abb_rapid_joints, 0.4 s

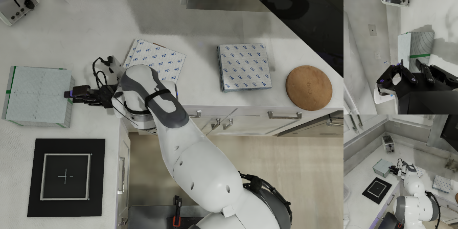R joints 2 25 24 -111 90 127 138, 568 454 117, 6 97 -25, -3 -25 -97, 46. Camera 299 193 990, 23 -7 -97, -2 -100 6
MoveAbsJ [2.5,25.1,24.1,-110.5,90.3,127.3,138.3], vmax, fine, tool0;
g_MoveTo 46.0;

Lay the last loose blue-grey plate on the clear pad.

MoveAbsJ [3.3,26.7,24.2,-108.1,90.1,128.0,138.1], vmax, fine, tool0;
g_MoveTo 46.2;
